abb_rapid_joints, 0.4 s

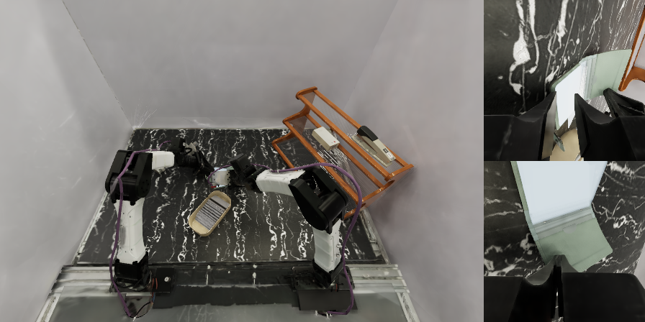R joints 40 113 68 -2 -1 -62, 396 -12 46, 51 44 -74, 81 6 59, 0. L joints -8 130 81 -9 43 -37, 453 110 21, 32 -72 -61, 12 -61 78, 20. Camera -110 -20 812, 62 -2 -79, -1 -100 1
T_ROB_R: MoveAbsJ [39.9,113.5,67.9,-2.0,-0.9,-61.7], vmax, fine, tool0;
T_ROB_R: g_MoveTo 0.0;
T_ROB_L: MoveAbsJ [-8.0,129.9,81.3,-8.7,42.6,-36.6], vmax, fine, tool0;
T_ROB_L: g_MoveTo 19.9;

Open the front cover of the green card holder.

T_ROB_R: MoveAbsJ [37.5,113.0,62.7,4.5,-3.3,-59.3], vmax, fine, tool0;
T_ROB_L: MoveAbsJ [-8.0,130.3,82.0,-10.4,42.4,-36.2], vmax, fine, tool0;
T_ROB_L: g_MoveTo 19.6;
